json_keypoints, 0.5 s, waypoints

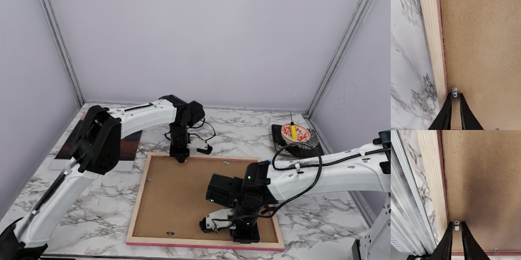R 105 -119 26, 0 -2 -100, 100 -1 0, 16. L 380 57 27, 6 -6 -100, -100 0 -6, 15. Camera -167 24 640, 76 -2 -65, 1 -100 4
{"right": {"points": [105.5, -117.5, 145.6, 87.1, -119.3, 25.6, 123.2, -119.5, 25.5]}, "left": {"points": [372.4, 64.2, 146.1, 362.4, 57.0, 25.4, 397.8, 57.0, 27.7]}}

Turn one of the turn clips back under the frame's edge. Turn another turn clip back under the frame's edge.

{"right": {"points": [105.5, -118.3, 144.4, 94.9, -118.0, 24.5, 114.5, -121.8, 24.4]}, "left": {"points": [372.5, 64.3, 144.0, 370.4, 55.4, 24.0, 390.1, 59.0, 25.0]}}
